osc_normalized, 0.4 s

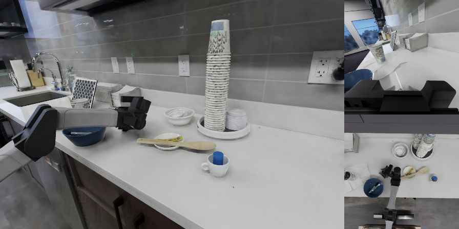R 622 88 24, 34 93 -14, 91 -36 -21, 39. Camera 159 -575 356, 73 58 -35, 60 -80 -6

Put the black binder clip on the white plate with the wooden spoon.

[-0.003, 0.001, 0.003, 0.007, 0.004, -0.005, -0.08]
